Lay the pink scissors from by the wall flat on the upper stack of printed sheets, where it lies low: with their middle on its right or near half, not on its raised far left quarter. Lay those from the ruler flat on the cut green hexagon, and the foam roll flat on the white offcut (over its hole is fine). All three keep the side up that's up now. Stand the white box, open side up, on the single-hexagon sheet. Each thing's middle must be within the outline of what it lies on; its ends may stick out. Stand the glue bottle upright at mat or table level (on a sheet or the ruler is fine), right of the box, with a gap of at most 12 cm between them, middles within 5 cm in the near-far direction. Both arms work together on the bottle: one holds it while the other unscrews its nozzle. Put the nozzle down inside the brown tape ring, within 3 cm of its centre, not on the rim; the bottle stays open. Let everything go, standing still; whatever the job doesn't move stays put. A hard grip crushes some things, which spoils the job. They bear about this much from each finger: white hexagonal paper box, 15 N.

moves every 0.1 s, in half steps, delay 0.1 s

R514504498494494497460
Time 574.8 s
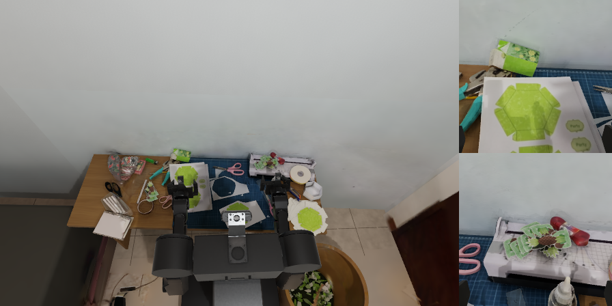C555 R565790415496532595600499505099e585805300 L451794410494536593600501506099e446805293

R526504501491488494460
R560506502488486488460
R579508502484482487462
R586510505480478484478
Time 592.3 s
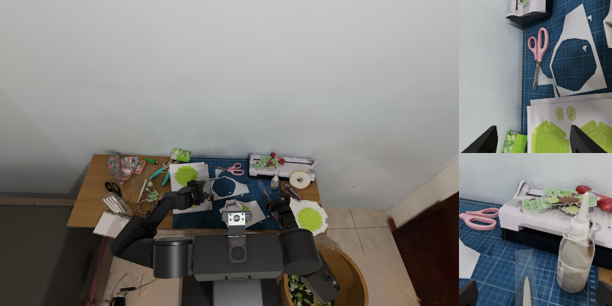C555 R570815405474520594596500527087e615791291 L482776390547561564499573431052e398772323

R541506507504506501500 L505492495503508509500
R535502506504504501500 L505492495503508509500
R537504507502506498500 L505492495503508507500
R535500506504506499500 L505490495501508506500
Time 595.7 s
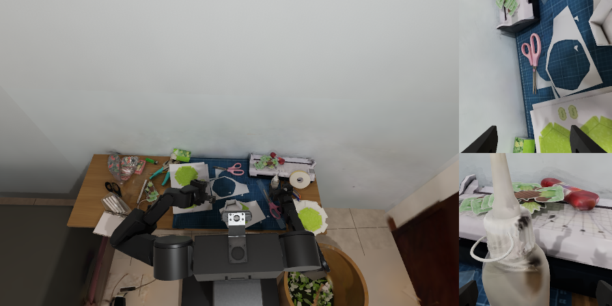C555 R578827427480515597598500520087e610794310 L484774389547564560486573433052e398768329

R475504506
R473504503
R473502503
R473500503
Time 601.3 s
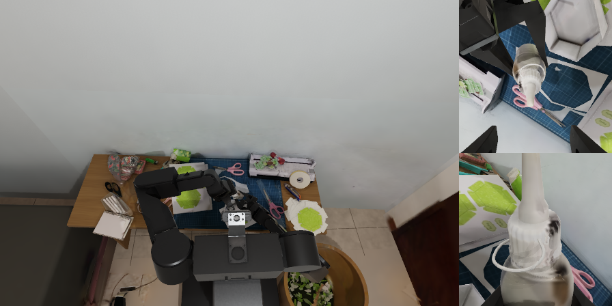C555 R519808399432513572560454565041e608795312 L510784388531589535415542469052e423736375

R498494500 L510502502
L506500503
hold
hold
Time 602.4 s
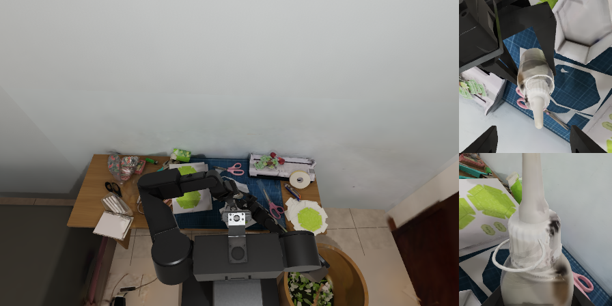C555 R518807399432513572560454565041e608795312 L513787390531588536415543470052e425739376

L506526499e504498503
L501522506
L504516511
L505516505
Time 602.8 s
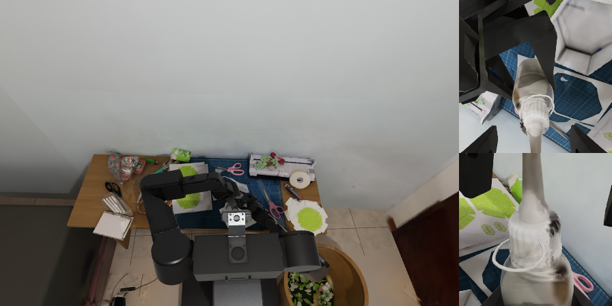C555 R518807399432513572560454565041e608795312 L515792391531588536415543469052e427741376

L502514500
L503518496
L504520499
L505520497e504500501
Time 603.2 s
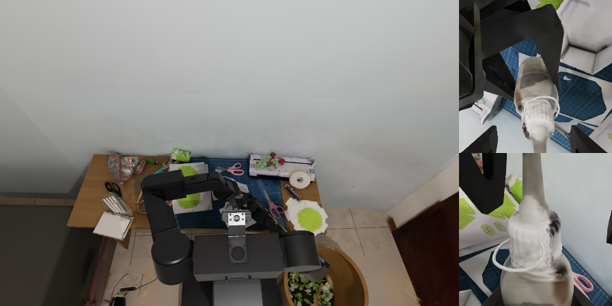C555 R518807399432513572560454565041e608795312 L516794392531588536415543469052e428742376

L503516496e502498502
L498510500
hold
hold
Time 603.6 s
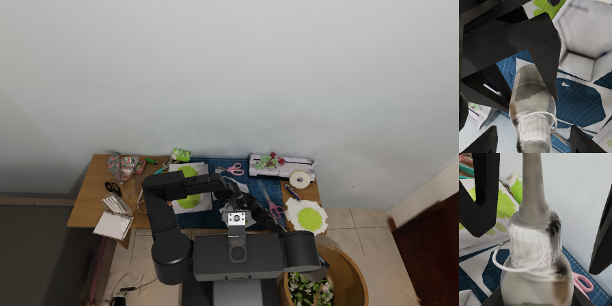C555 R518807399432513572560454565041e608795312 L516796392531588535415542469052e429742376

hold
hold
L500500498500500498460
L500500500500500498460
L498500498500500500463
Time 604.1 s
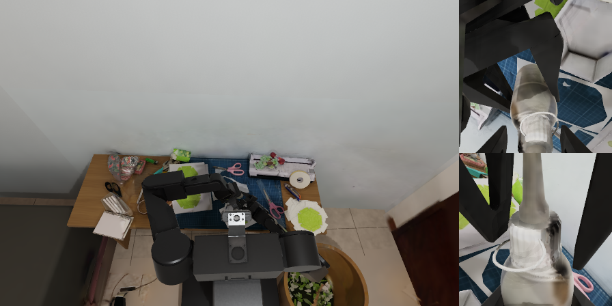C555 R518807399432513572560454565041e608795312 L516796392532588535415543469031e429742376

L498498500500500500477
L498500500500500500477
L498500500500500500477
L498500500485458483490
L498500500469418466490
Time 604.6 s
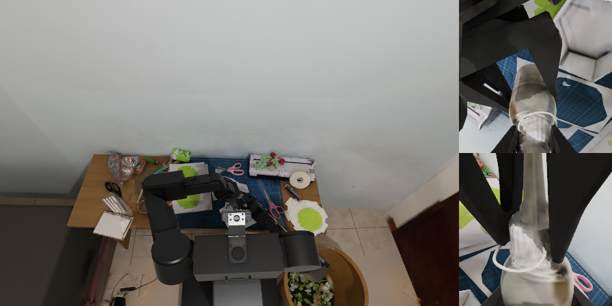C555 R518807398431512572560454565041e608795312 L516796392530588536420544458024e428746374

R502504502 L500506502464402459490
R502504500 L496506497462404461490
L496506497464404461490
L497504495464404459490
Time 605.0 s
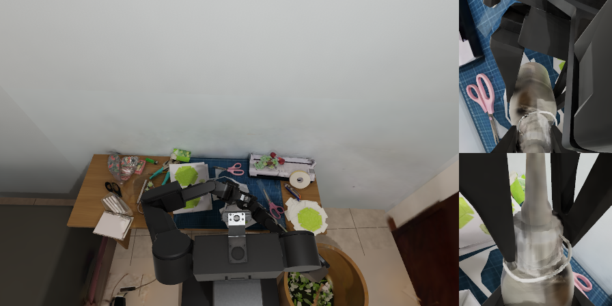C555 R519807399432513572560454565041e608795312 L517796392531588536476543413024e425759366

L499504492464406461490
L499502496464404461490e526574446
L501504496464406461490e535566453
L501504496466408464490
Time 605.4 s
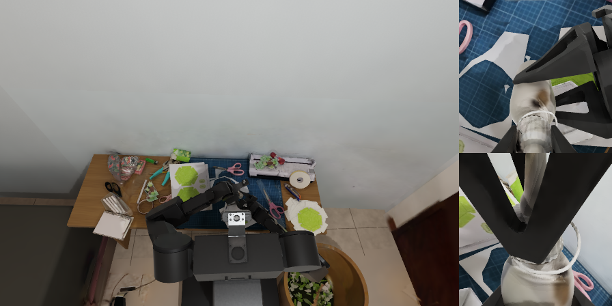C555 R518808399432514572560454566040e608795312 L516796392531588535558511420024e430777354

R500496500 L503508494464404461490
R500496500 L503508494462404459490e533500518
R500496500 L500492490481452482490
R499492504 L496478489
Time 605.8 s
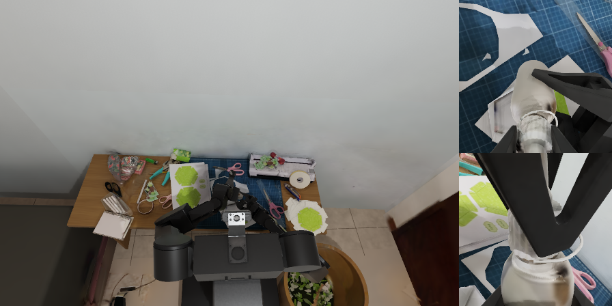C555 R518808398432513572560454565040e608795312 L516796392532588535593478470024e436781353

R500496502 L491472484
R501502504 L487466481
R503504505 L492476488504506501490
R503504505 L494488497
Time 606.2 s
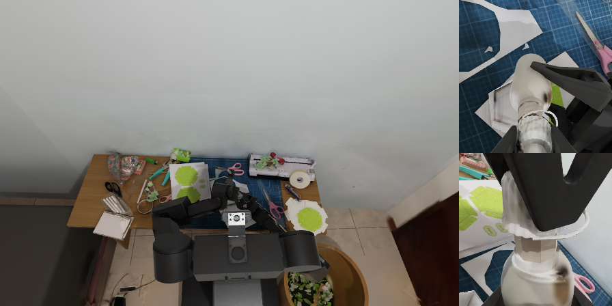C555 R518807398431512572560454565040e608795312 L515791389532588534592479468024e434774360

R504506503 L494500499
R502506500 L494502499
R502506500 L494500499
R502504500 L494500499
L496500499
hold
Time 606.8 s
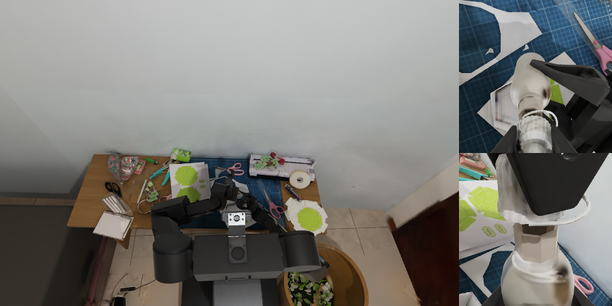C555 R518807398431512572560454565040e608795312 L514790389532588535592479468024e433773360

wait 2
L482498499498498502490
L464498498
R502502500 L438498503497498504490
R504502501500502502490 L428502504495496505490e429460490
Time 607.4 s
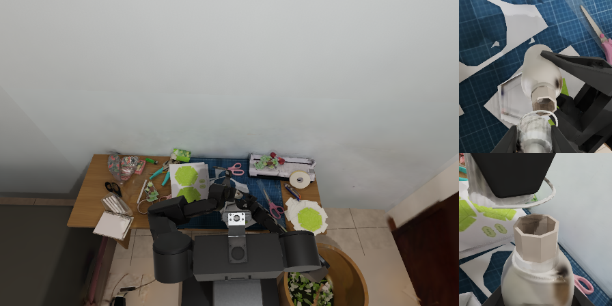C555 R518807398431512572560454565040e608795312 L508791388530590531593480468024e427770359

R506504501 L436500507497494504490e438454497
R510508500497504504490 L435498509501498506490
R516510499495506505490 L436504505495498503490
R520510501495506505490 L426510507495494503490
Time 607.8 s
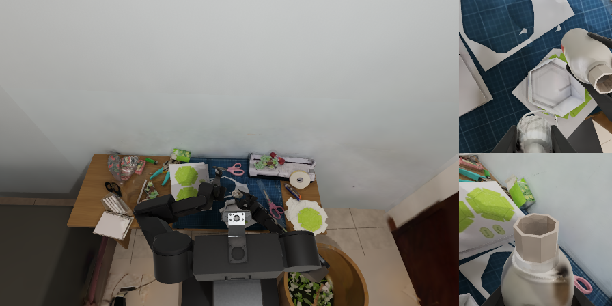C555 R519806399432511573561455565040e608795312 L497792388527592529594482470024e416764357

R514512498495504503490 L449510503497494504490e456468486
R518514499495506505490 L451512500495496503490e457460490
R524514500493510507490 L442504506497500506490
R531520497491512507490 L421506513497494506490
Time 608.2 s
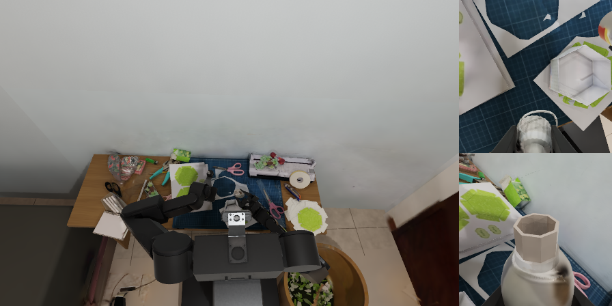C555 R522807400435510575566459563040e609795310 L484795388524594525594483471024e406758351

R519516495493506505490 L447506511497492504490
R521516498495506505490 L448514505495492505490e467468482
R526514501494510509490 L440518504493496505490e460462475
R533520500490512508490 L410514513496494511490
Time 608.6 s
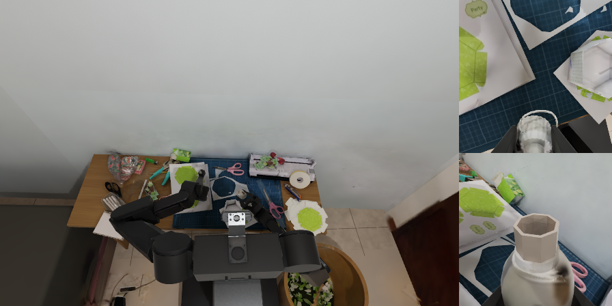C555 R526808400438509578571464561040e609795307 L474797387522595522595484473024e398753345

R521520496493508505490 L438508518499492506490
R519516493493508505490 L449510513497492504490
R523514494492510509490 L440514508493496503490
R528516491492512511490 L413522509493492507490e462464461
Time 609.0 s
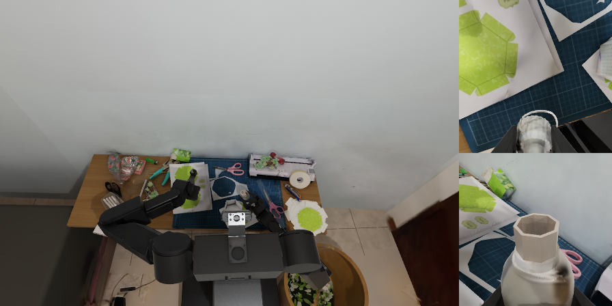C555 R530811400442510581575470558040e609795304 L464798389520596520595486473024e391747340

R518514491495508507490 L434518509497490508490e476472475
R516514491492508509490 L441516510497492508490
R518512489492512511490 L441516510495496505490
R523516484492514511490 L416520514495492507490
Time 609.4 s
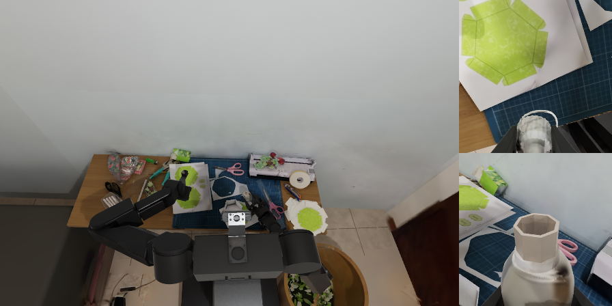C555 R534812399446511584580476554040e609795300 L452801389516597516596488476024e386743334

R511514484492508509490 L433516511497490506490
R513512486494508509490 L441518510495492505490
R519510487494510511490 L440526504493496505490
R522514479492512511490 L416530506493490507490
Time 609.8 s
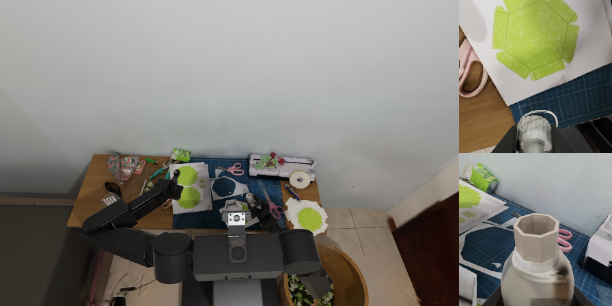C555 R537815397451511586585483551040e608796296 L441804390513598514597490477024e383739330

R512514480493508507490 L435522503493490507490
R507508483494508509490 L440522506495492505490
R509504483496510511490 L438524507495496505490
R514508478494510511490 L412528503492492509490
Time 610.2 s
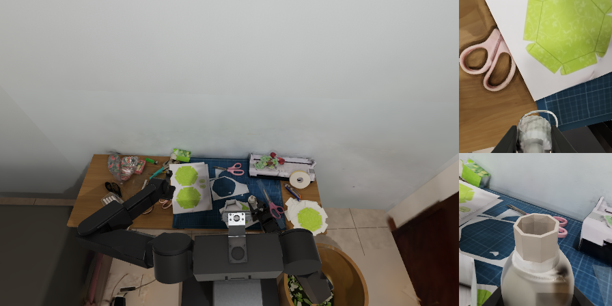C555 R540817394454513588587488547040e608795292 L432807391511599512598492479024e381736327

R507508481495506507490 L433522502493492507490
R507504485497506506490 L439524502493492505490
R508502487499508508490 L437526503493494505490
R509508481496508511490 L415530501493490507490
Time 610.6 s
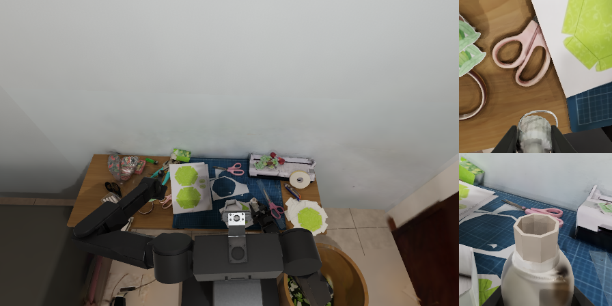C555 R542820392458514590590493543040e607795288 L419810392507599508598495481023e380734324

R505510483497506508490 L435522499495492505490
R504512487497506504490 L438526497493492507490
R506516491497506506490 L437532499491496507490
R506522489495504505490 L425534501493492507490
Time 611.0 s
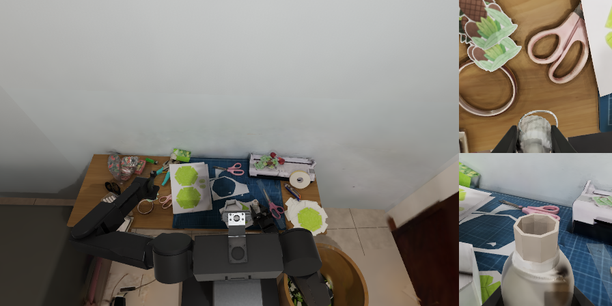C555 R543820390460513591591497541040e606795285 L409813392505600505599496483023e379733323

R506520489495504503490 L447522503495492505490
R506520491 L461524501497496504490
R503518492 L469530503497498504490
R503520492 L465532500495496505490
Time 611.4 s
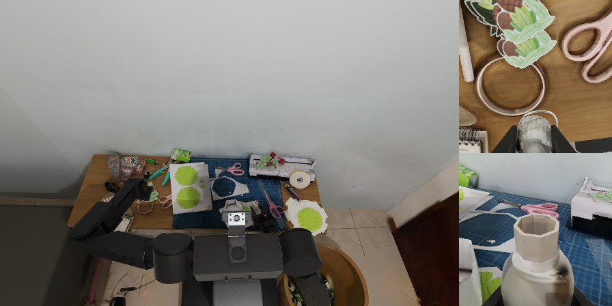C555 R544823389461513591592499540040e605796285 L399817392502600503599499486023e380733324

R503516492 L474532499495496503490
R503514492497504504490 L487528502
R501514492 L498528502
R501516492 L500528500
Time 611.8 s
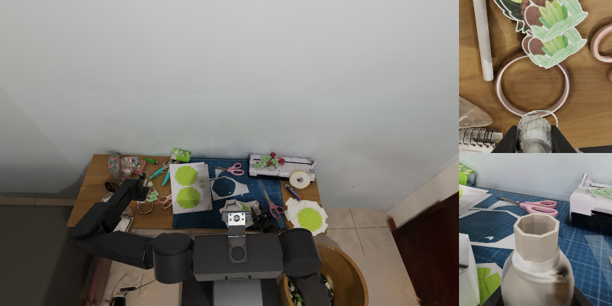C555 R544824389461513591592499539040e605796284 L395820392501600502599500488023e380734324

R501516492 L502530498
R503516494 L502530498
R501516494 L500530498
R501512494 L502524500
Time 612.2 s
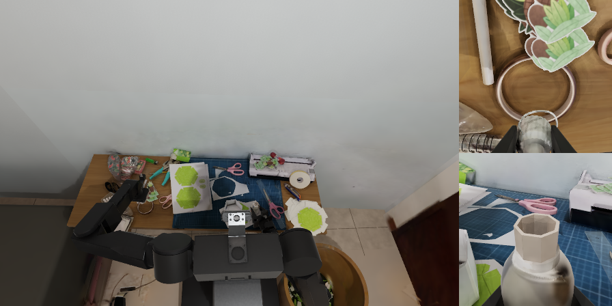C555 R544826389462513592592499538040e605796284 L394823392501600502599499488023e380735325

R499508496 L504518499
R499504496 L506514501
R499504496 L506514501
R499504496 L506514501
R499504496 L506514501
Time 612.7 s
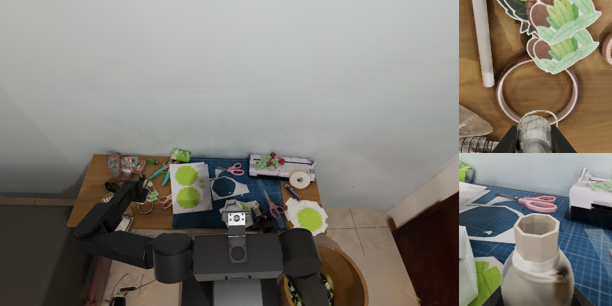C555 R544826389462513592592500538040e604796284 L394824392500600501599500488023e381736325

R501504496 L506510499
R503504496 L502504498
R503504496
hold
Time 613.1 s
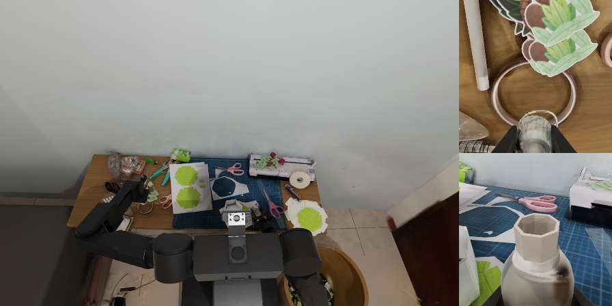C555 R544827388462513592593500538040e604796284 L395825392501600501599500488023e381737326

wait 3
R500502500498500500538
R500502500498500500538
R500500500500500500534
R500500500500500500514
hold
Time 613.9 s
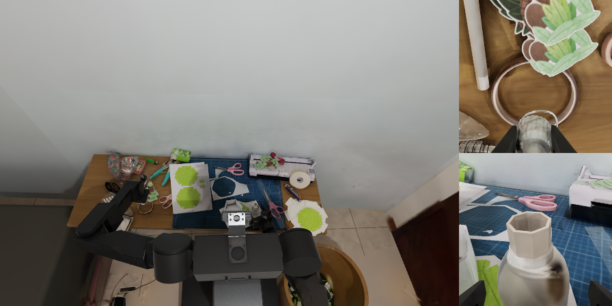C555 R544827388463513592593501538076e604796284 L395825392500600501599500488024e381737326

hold
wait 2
R503498496 L500514500
R506498491 L498528498
R509494481 L497546491
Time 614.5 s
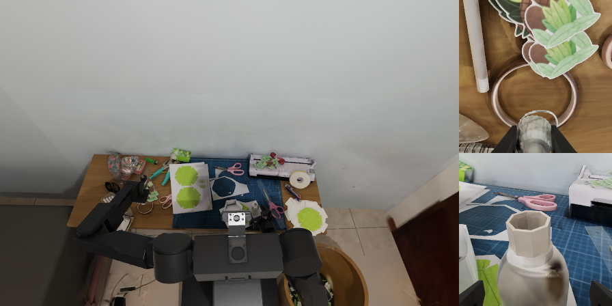C555 R545827387463514592593501537077e604796282 L395827393501600502599500488023e382738326

R513488474 L494554487
R516472476502498498500 L492546488
R520460479503496496500 L493536493
R544452491500492490500 L492522499
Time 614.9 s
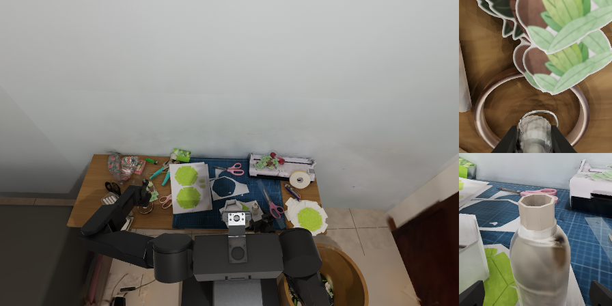C555 R545827383463516591593502538077e606794279 L395835391501600501599499487023e383742328

R559448498496488485500 L494518499
R573448515496484479460 L496510499
R571452525496484477460 L496504497
R564458527498484479462 L496500499
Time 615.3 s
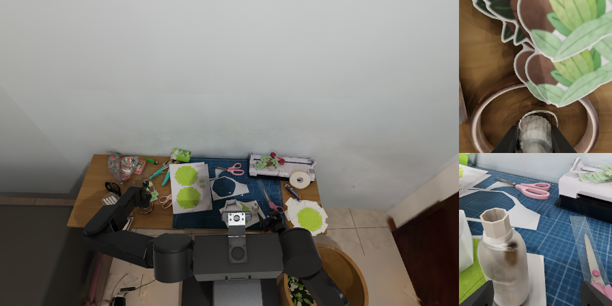C555 R558821382457528586589495546043e620785281 L395838391501600501599499488023e384743329

R553458546494482477482 L496500499
R548458561493478472500 L496500499
R533456556501484482500 L496500499
R514470559499488480500 L496500499500500502524
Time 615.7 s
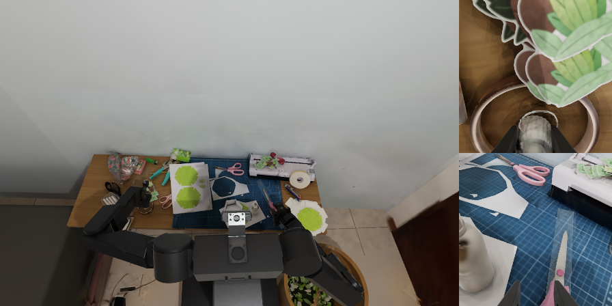C555 R567815391452539578581486557024e631777291 L394838391501600501599500488023e384743329

R491490561490484478500 L496500499500500502524
R484482566495484483500 L498500500500500500521
R491484574497486481500
R487502563490484478500
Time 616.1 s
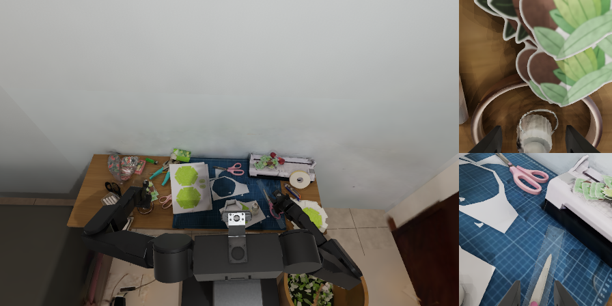C555 R564813401450550570573481565024e632777306 L394838391500600501599500488045e384743329

R480504568488484478500
R478492579491486480500
R472494576491486480500
R468502569489486482500
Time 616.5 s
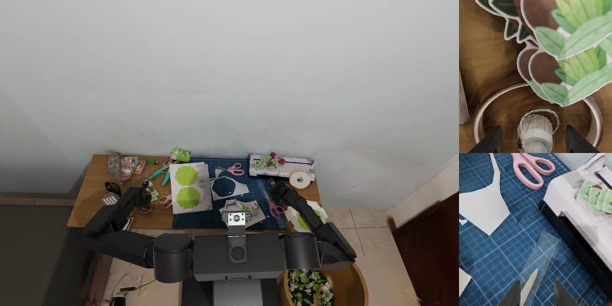C555 R560814415452564560562477575024e629776324 L394838391500600501599500488045e384743329

R464502567489484482500 L500488500
R462506566490484478500 L500476500
R459504560489486480500e452494587 L502472502
R451508550489486482500 L498456502
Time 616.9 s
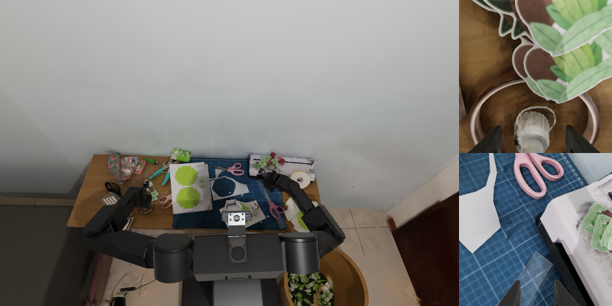C555 R554815425455574550551476582024e623775340 L395838390500600499599500487045e384743328

R445514547489486480500 L495442503
R444514543489486480500 L497434506
R442510543491486480500 L500430500
R443514539490486478500 L504428490
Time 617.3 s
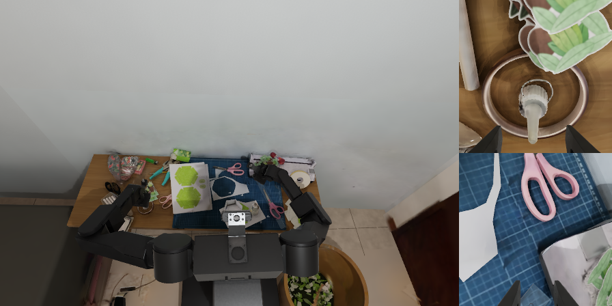C555 R542817433460583539540477589024e611773355 L394830389499600498599500488045e381738325

R441516538488486478500 L500426486
R438516540490486478500 L502432488
R444518539492488478500 L504442490e487476467
R456520533491490480500 L504452489e489480472
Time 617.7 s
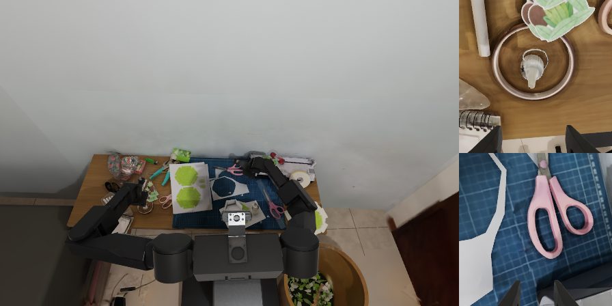C555 R529820439468590529527480594024e597769368 L394819386500600499599500488045e378732320

R480514521494494487500 L504474490
R491518517496498489500 L498490487
R493522517497496491500 L499496494
R487522516497496491500 L499496494
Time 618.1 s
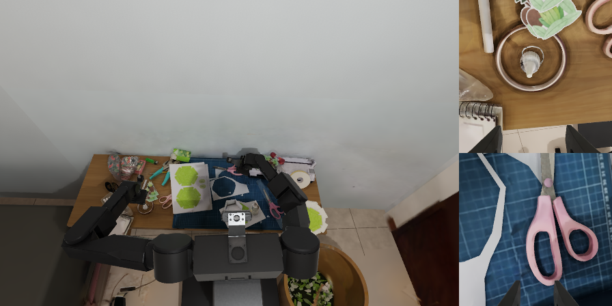C555 R523825443473594523521483596024e585764376 L395814386500600501599500488045e377730317

R483510515497496491500 L499496494
R491506515499496492500 L499498494
R500508512501498494500 L497498493
R503510509 L497498495
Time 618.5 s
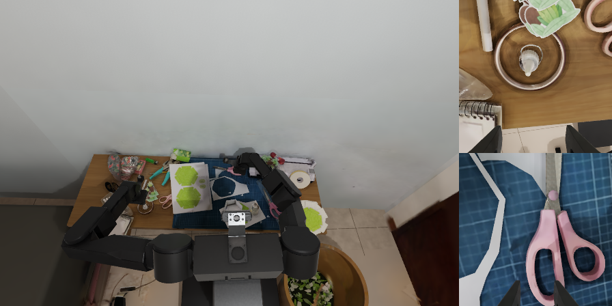C555 R520827444475595521519484597024e580762379 L395814385500600501599500487045e377730317

R505512507
R501510508
R498506510
R500500510
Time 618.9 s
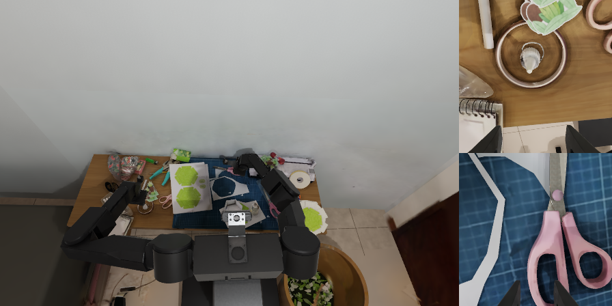C555 R519831444475595520518485597024e578761379 L395814385500600501599500487045e377729317

R505496509
R507494509
R507492509
R507492509
R505492509
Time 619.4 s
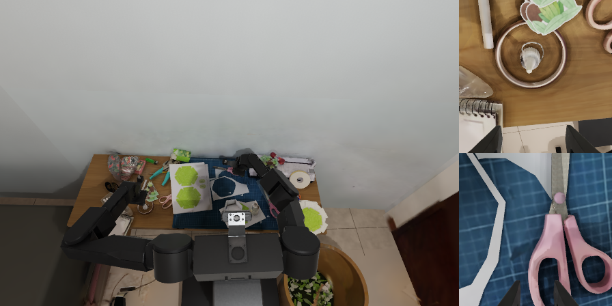C555 R519831444475595520518485597024e577761380 L395814385500600501599500487045e377729317

R505494507
R504496503
R504500501
hold
